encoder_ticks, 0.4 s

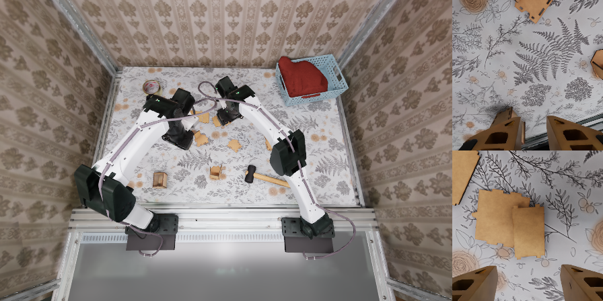R joints 35 147 137 -65 0 2, 456 13 60, 22 15 -96, 54 -84 -1, 45. L joints -24 99 87 -78 0 2, 288 183 158, -1 0 -100, -42 -91 0, 19. Camera 23 21 850, 33 0 -94, 2 -100 1
2450,3715,3610,1309,2049,2069,45,1773,3175,3043,1155,2045,2066,19

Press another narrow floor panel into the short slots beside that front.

2453,3738,3620,1322,2059,2077,45,1773,3175,3041,1154,2045,2066,19
